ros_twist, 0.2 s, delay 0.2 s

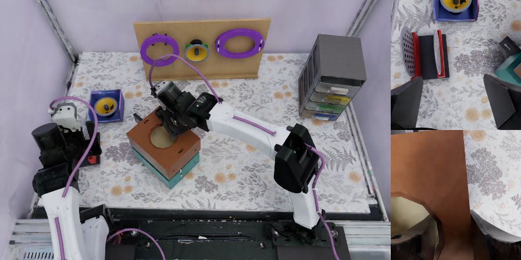R 299 95 163, 44 40 -80, 67 -74 -1, 38. L 230 365 206, 83 11 -54, 13 -99 0, 80. Camera -173 12 972, 50 2 -87, 1 -100 -2

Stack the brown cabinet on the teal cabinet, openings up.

right_twist: {linear: {x: 0.003, y: 0.001, z: -0.042}, angular: {x: 0.00, y: 0.00, z: 0.00}}
right_gripper: {position: 0.000}
left_twist: {linear: {x: 0.000, y: 0.000, z: 0.000}, angular: {x: 0.00, y: 0.00, z: 0.00}}
left_gripper: {position: 0.080}
